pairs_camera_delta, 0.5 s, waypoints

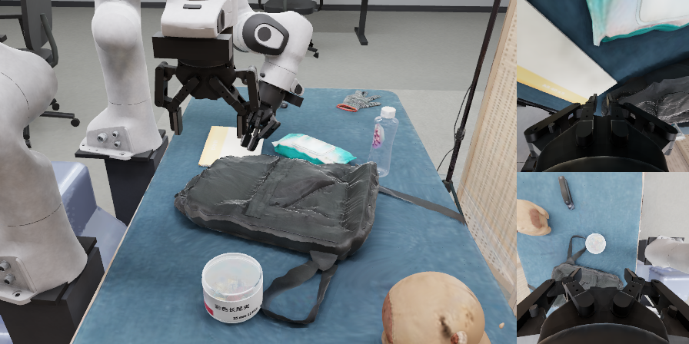R -72 -61 663, -1 85 52, -99 -6 8, 85. L -23 -78 1159, -39 90 19, 64 41 -65, 21. Camera 601, 0 -85 -52

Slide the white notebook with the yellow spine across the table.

L: position x=-1 y=+15 z=+6 rotation rx=-0.3 ry=-0.3 rz=-0.2 grip=+1
